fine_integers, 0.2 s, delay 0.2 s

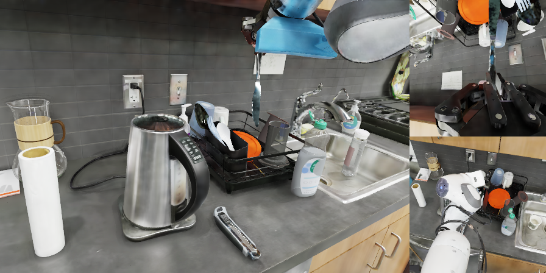R 549 120 391, 73 -40 -56, 50 86 3, 15. Camera 99 577 417, 76 -54 -37, -55 -83 8
54920,11972,39111,5868,20973,-2648,1488

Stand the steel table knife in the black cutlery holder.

62281,13520,41049,3947,19167,-1859,3
